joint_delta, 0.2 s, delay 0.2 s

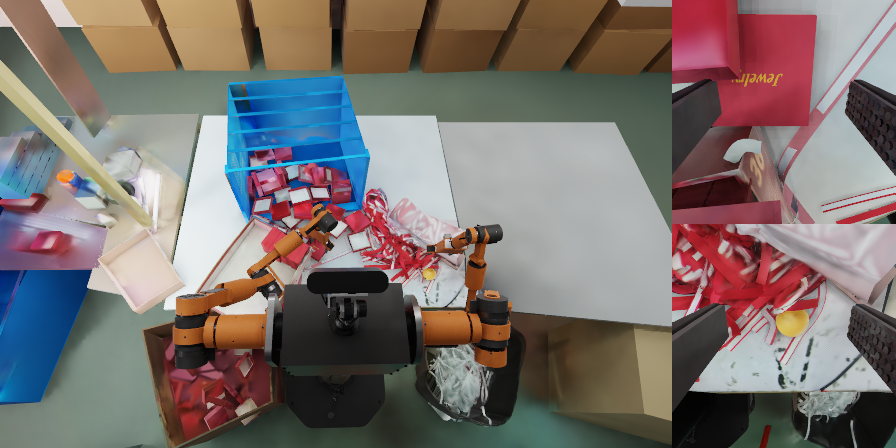R joints 122 -66 -83 -116 28 135 8, 369 -410 215, 23 0 -97, -4 -100 0, 72. L joints -116 -108 139 -69 -9 100 -17, 467 71 63, -1 0 -100, -58 -81 0, 73. Camera -169 41 1507, 46 -3 -89, -2 -100 2

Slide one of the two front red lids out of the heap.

R500500500500500500500498 L503501500500503496502498
